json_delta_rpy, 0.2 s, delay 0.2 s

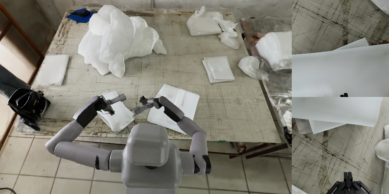R 494 91 128, 43 54 -73, 62 41 67, 0. L 398 300 126, 21 -11 -97, -85 -51 -13, 0. Camera -103 11 1253, 49 3 -87, 4 -100 -1

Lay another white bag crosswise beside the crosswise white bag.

{"right": {"position": {"x": 3.8, "y": 36.7, "z": -9.0}}, "left": {"position": {"x": -7.1, "y": 32.9, "z": -7.5}, "rotation": {"roll": 0.9, "pitch": 0.1, "yaw": 1.0}}}
